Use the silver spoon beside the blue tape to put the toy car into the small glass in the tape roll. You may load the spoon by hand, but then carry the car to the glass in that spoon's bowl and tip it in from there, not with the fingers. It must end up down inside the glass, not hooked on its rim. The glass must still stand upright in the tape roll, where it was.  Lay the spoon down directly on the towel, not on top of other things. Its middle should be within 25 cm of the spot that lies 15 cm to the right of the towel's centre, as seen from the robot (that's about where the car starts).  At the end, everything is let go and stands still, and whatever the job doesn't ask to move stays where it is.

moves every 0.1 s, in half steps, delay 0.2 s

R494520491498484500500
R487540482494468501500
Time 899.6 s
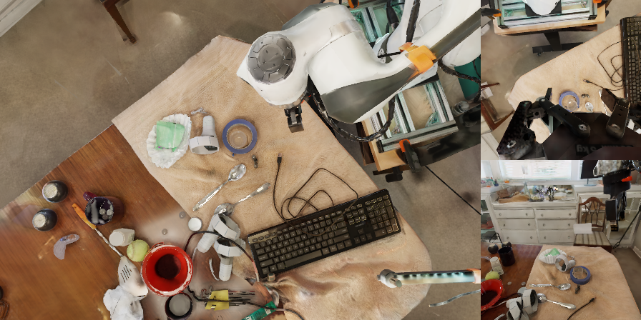C583 R533707310521597510520506402088e621615360

R482558475492456503491
R477570473492450503491
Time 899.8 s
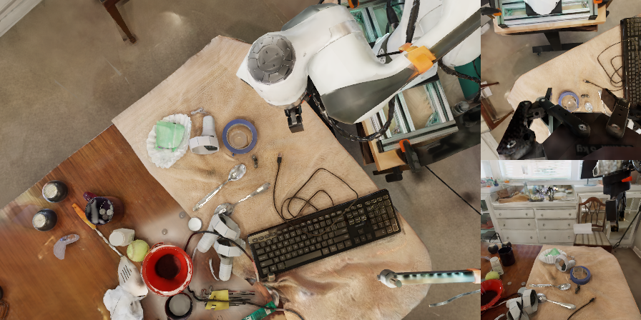C583 R533708310521597510523505403088e620615360

R475572474494446503489
R475570474495444505500
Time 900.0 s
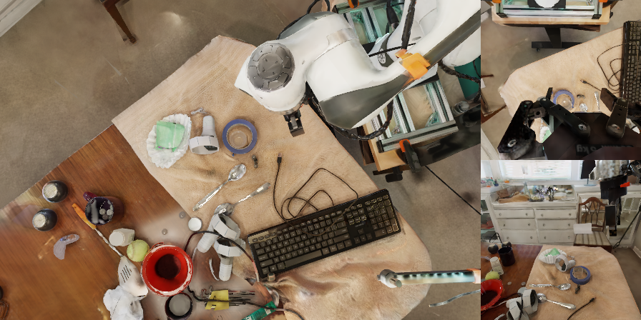C583 R532712308520598510533503405082e619615359

R475568474493444505492
R475568474493444505500
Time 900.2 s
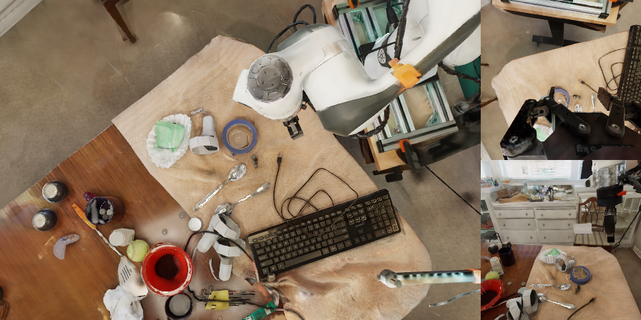C583 R530719305518598510547501412074e615615358

R475566474493444505493
R475566474493444505500
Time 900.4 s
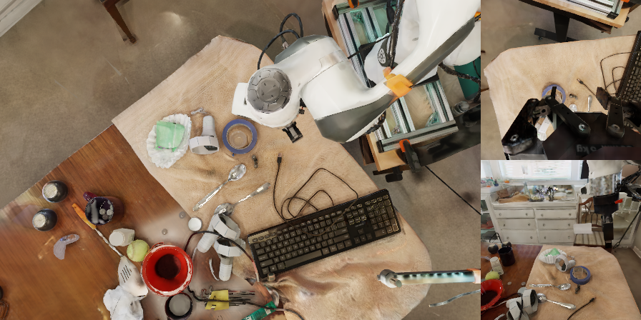C583 R529723304516598510556500417072e613615357

R475566472493444505493
R475568472493444505495
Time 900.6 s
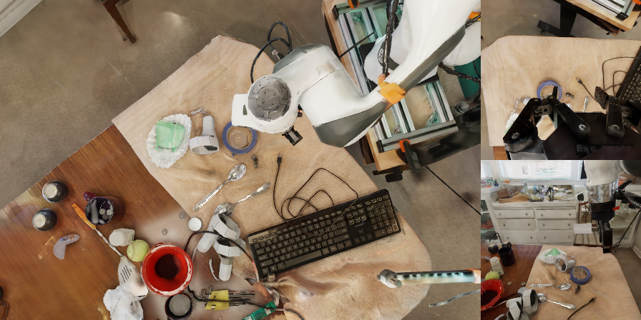C583 R527728302514599510567498425068e610615355

R475568472493444505492
R475568472493444505495
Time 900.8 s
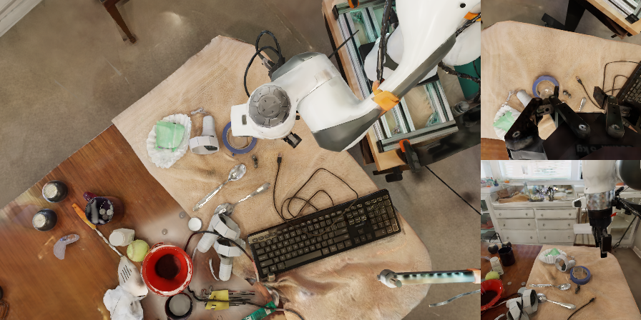C583 R526733299512599510576497435063e607616354

R475568470493444505493
R475566470493444505500
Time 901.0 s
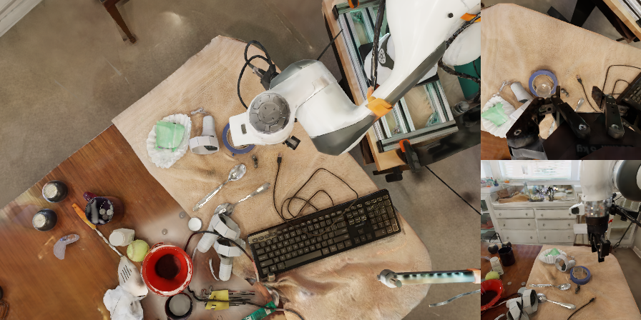C583 R524738297510599509584497446059e604616352

R475566470493444505493
R475566470493444505495
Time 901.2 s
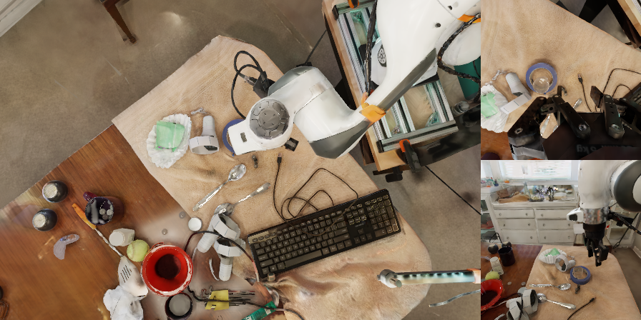C583 R523743295508599508591497458054e601617351

R475566470492444503492
R474568468492444503495
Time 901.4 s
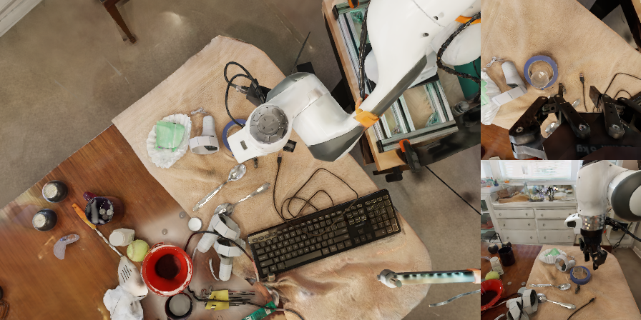C583 R521748293506600507595497470050e597618349

R474564468492446503489
R475556470493452505492
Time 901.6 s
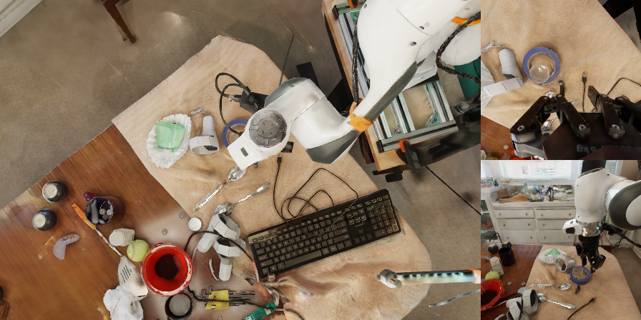C583 R520753291504600506599497483045e594619347

R475546474495458505494
R478528479495472505500
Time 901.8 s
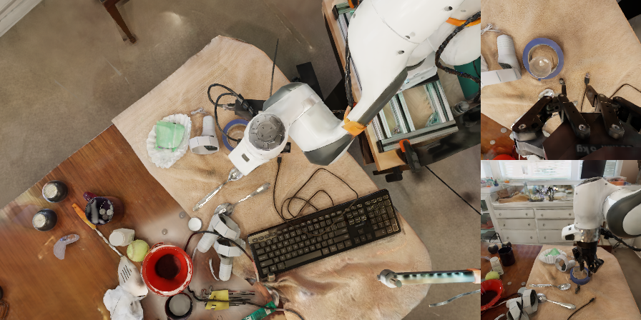C583 R519758289503600504600497496038e590621345

R481520481496476503500
R481516483496478503500
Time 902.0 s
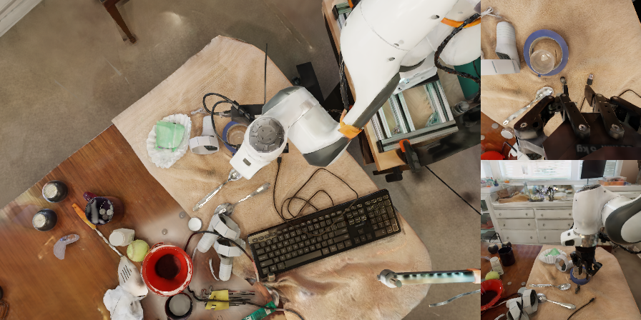C583 R518762288502600503600497505035e588622344

R479514483496478503500
R479516485496480503500
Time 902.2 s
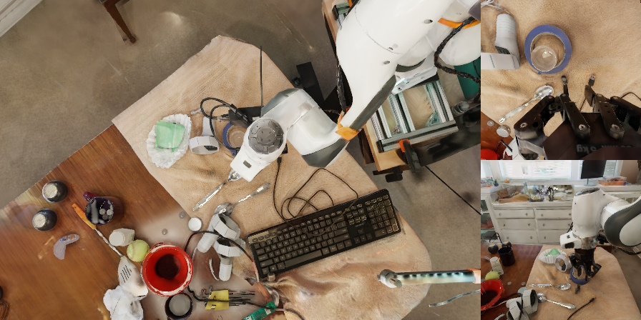C583 R518763287502600503599497510035e586623343

R479516485496482503500
R480516487497482505500
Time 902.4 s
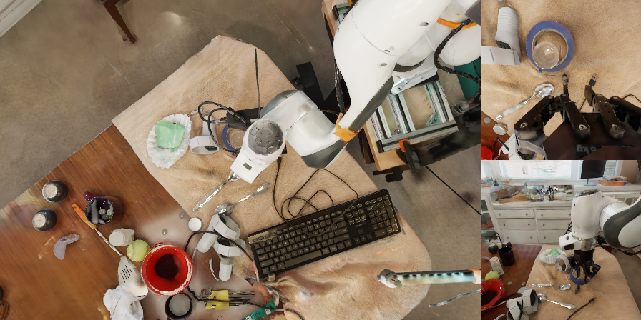C583 R517765286502600502599498515035e585623342

R482516487497482505500
R484510488496486503500
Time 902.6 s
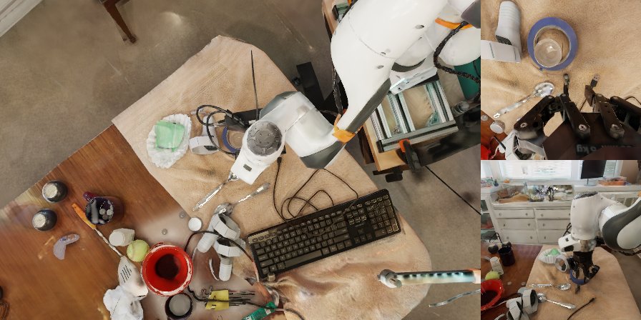C583 R517766286502600502598498518035e584624342

R485506492496490503500
R485500492498494502500
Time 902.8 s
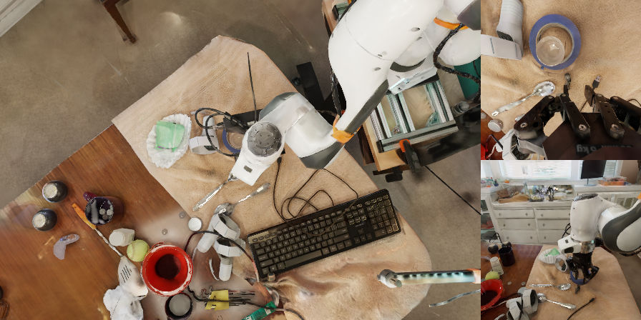C583 R516767285501600501598498521035e583625342

R485498494498494502500
R487498494
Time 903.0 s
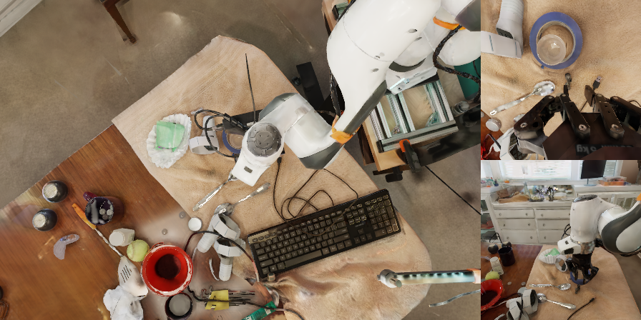C583 R516768285501600501597498523035e582625341

R487498494
R489500496
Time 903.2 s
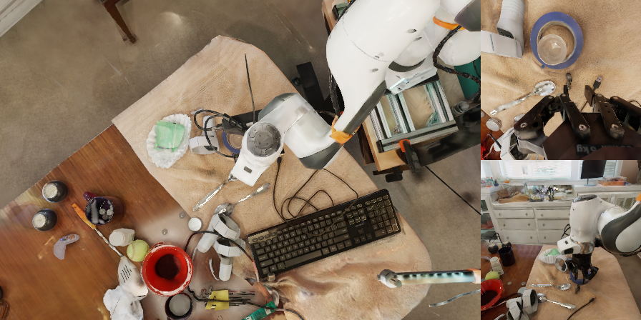C583 R516768285501600501597499523035e582625341

R493500497
hold
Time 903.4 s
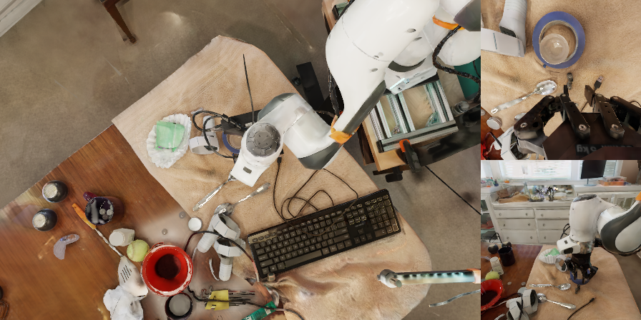C583 R515767284501600501597499524035e582625341

hold
hold
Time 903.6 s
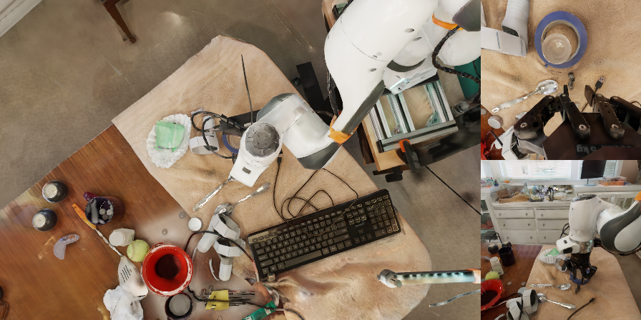C583 R514767284501600500597499525035e582625341

hold
R500522500500502500493
R498540498500502500493
R498554498500502500495
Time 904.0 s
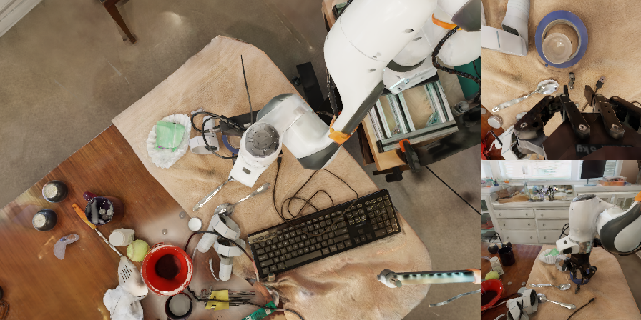C583 R514768284500600500597500525034e581625341

R498552500
R496546501
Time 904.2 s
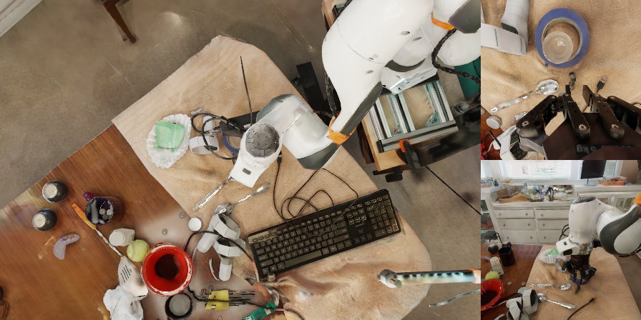C583 R514770284500600500596500526028e580626341

R494536501
R494528503502506502500
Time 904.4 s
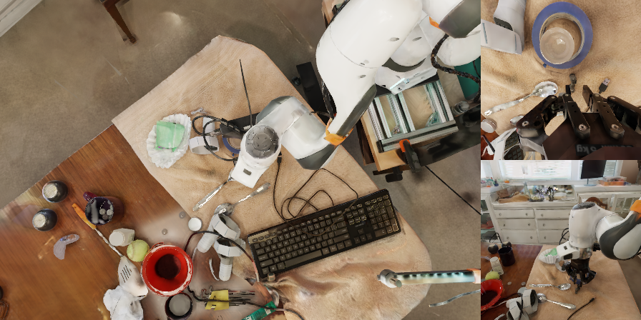C583 R515774284501600500596499527028e577628340

R494522503502506502500
R494520503502506502500
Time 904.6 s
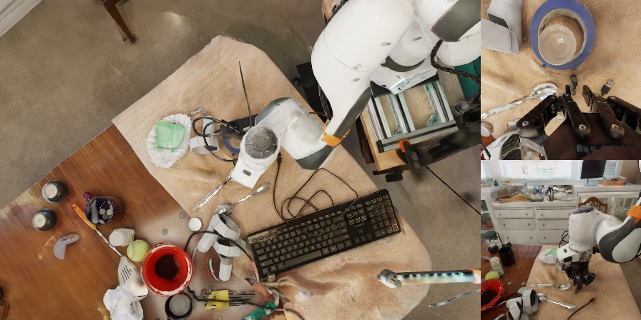C583 R515777283501600499596499528028e575629339

R494516503502506502500
R494516503502508502500
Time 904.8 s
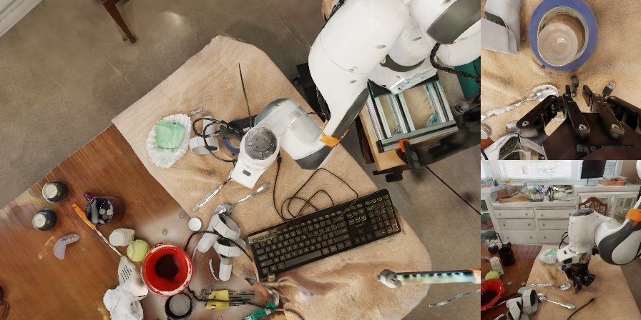C583 R515779283501600499596499528028e574630338

R496518503502508502500
R496514503502506502500
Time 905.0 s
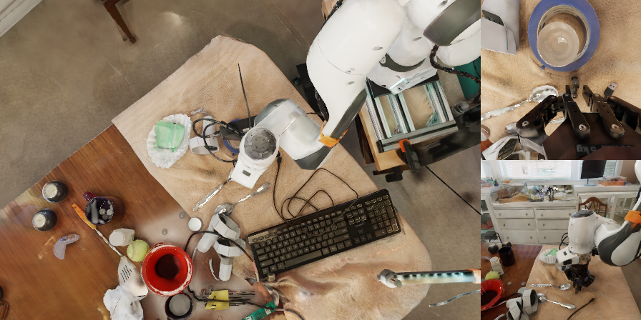C583 R515780283501600499596499528028e573631338

R496510503502506502500
R496504503502506502500
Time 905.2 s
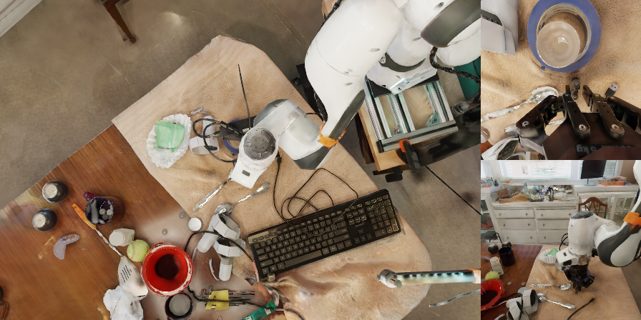C583 R514781283501600499596499528028e573632338

R497502505502506502500
R497500505503506504500
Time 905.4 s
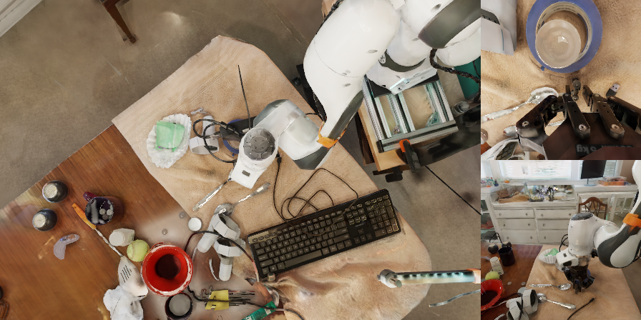C583 R515782283502600499596499528028e572632338

R497500505503506504500
R499500504502506502500
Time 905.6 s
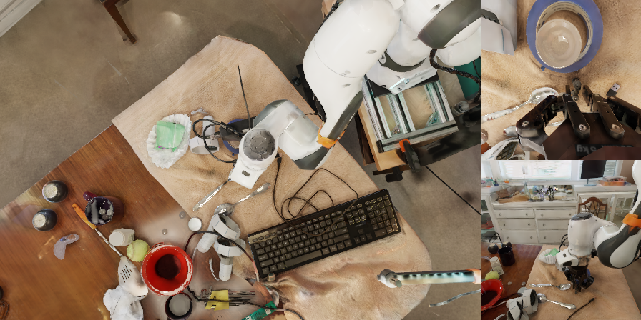C583 R514782283501600499596499527028e572632337

hold
hold
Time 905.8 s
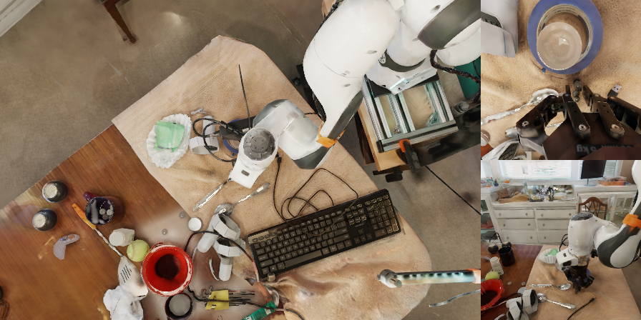C583 R514782284501600500597499526028e572632337

hold
hold
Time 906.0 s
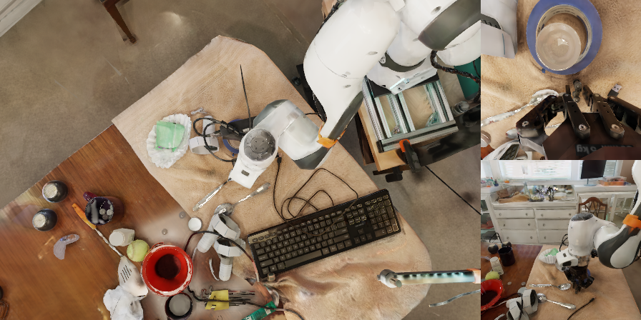C583 R514782284500600500597500525028e572632337

hold
hold
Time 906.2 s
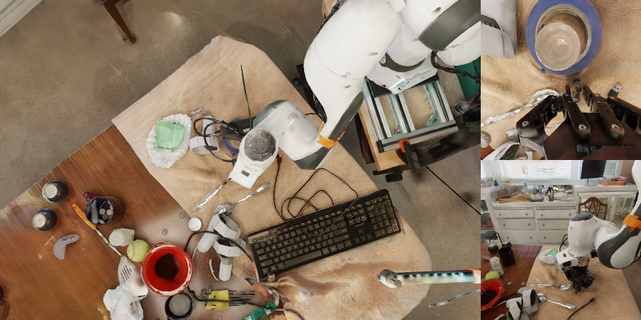C583 R514782284500600500597500525028e572632337

R502498500500500500472
R502498500500500500472
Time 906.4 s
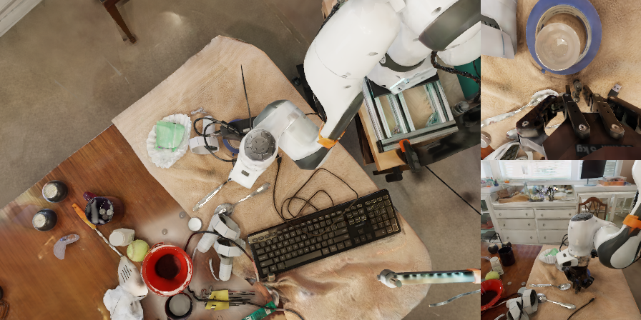C583 R514782284500600500597500525028e572632337

R502498500500500500475
R502498500500500500485
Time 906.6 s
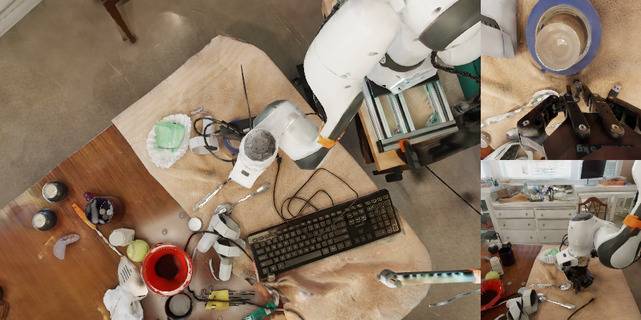C583 R514782284500600500597500525016e572632337

R502498502500500500487
R502498502500500500487
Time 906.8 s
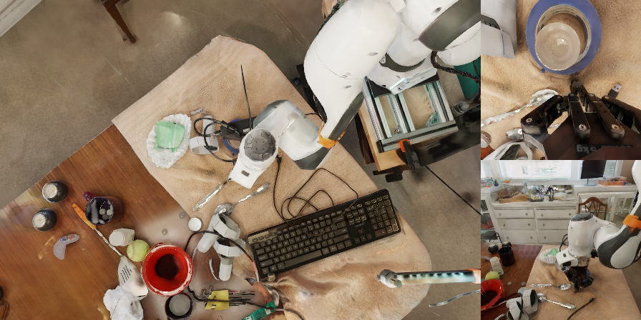C583 R514782284500600500597500525013e572632337

R502498502500500500487
hold
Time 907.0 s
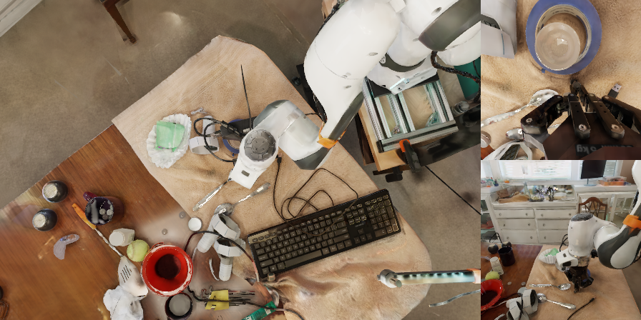C583 R514782284500600500597500525013e572632337

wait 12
R501468492
R503436483
R499434482505512505490
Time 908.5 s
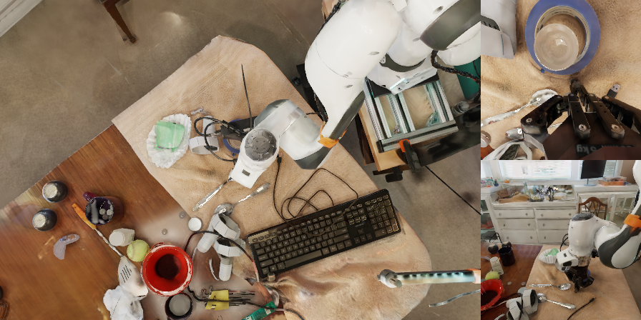C583 R514781284500600500597500525013e573632337

R497444482512524512490
R493466485517534517490
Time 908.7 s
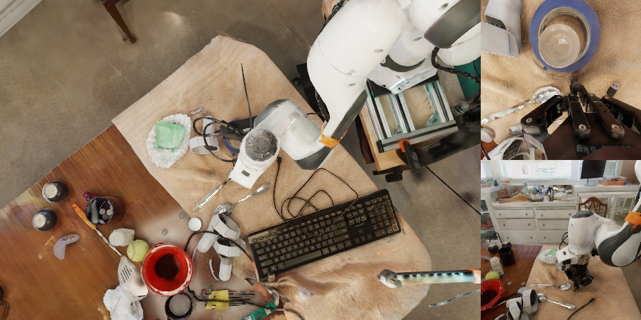C583 R513778283499600500597501524013e575630337

R487486492520540521490
R479498493522542521490
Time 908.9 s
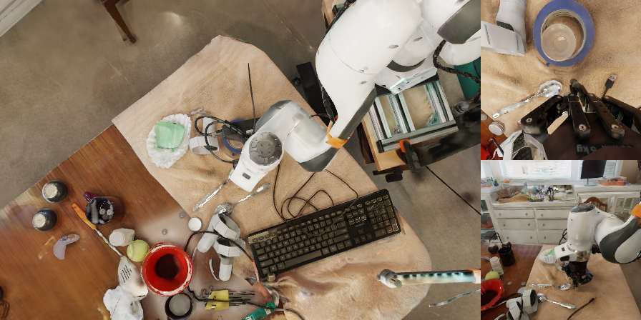C583 R513773281495600502598504518013e578628337

R469504495522544523490
R460504492524546522490
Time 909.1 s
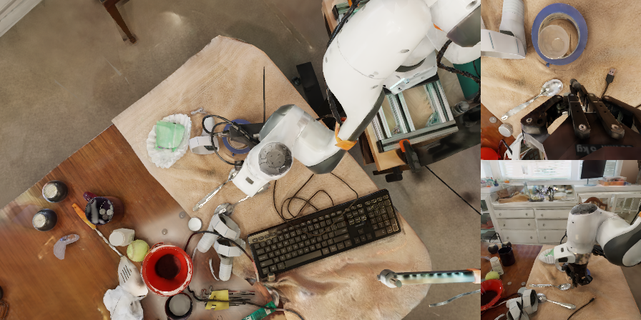C583 R514772280490599507599509508013e580628336

R458510491524546524490
R455514487524544524490
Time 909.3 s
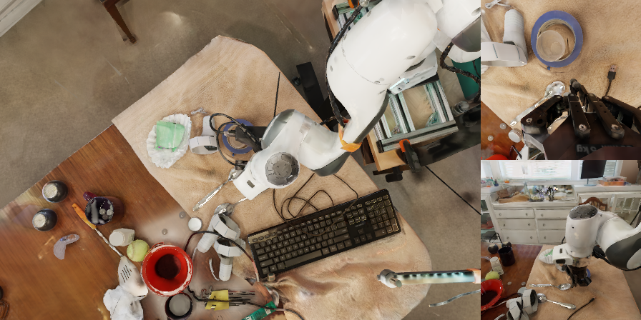C583 R513771280486598513599515497013e582628334

R455516487524544524490
R453518488524544524490
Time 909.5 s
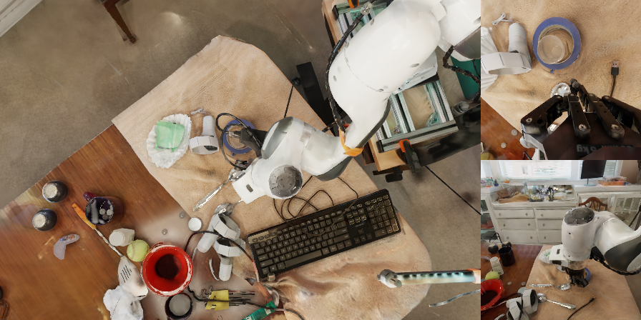C583 R511770280482596520597521486013e582629331

R453516486525544526490
R453516486527544526490
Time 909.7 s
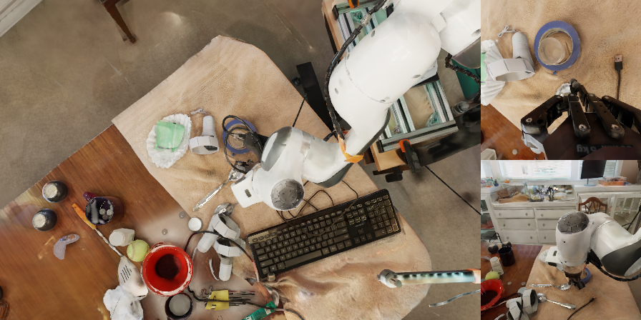C583 R510770279479594526593527476013e582630328

R453516486527544526490
R453518486527544526490
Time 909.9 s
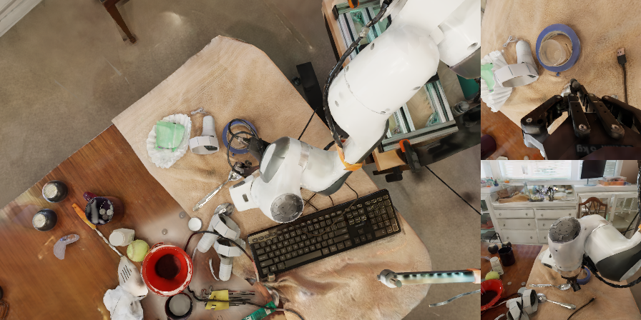C583 R508770278477591533588534467013e582633324

R455520487527544526490
R457530487524536522490
